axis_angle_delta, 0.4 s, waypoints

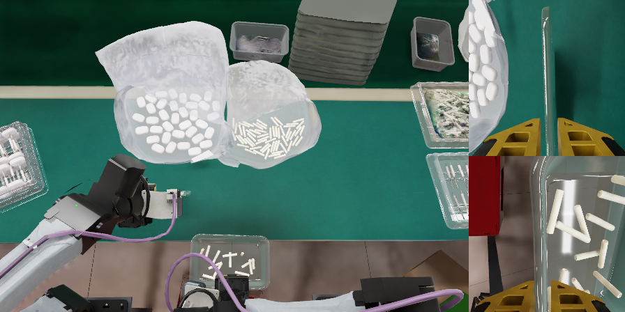R 56 -17 55, 40 -1 -92, 92 -2 40, 7. L 245 159 106, 41 -28 -87, -90 -1 -43, 8. Camera 8 4 869, 40 -4 -91, -1 -100 3

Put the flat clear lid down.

right position: 4.9 -3.9 1.3; rotation: 0.05 0.98 0.19 4.3; gripper: 0.0
left position: 0.2 0.4 -2.4; rotation: 0.43 -0.24 -0.87 1.2; gripper: 5.8
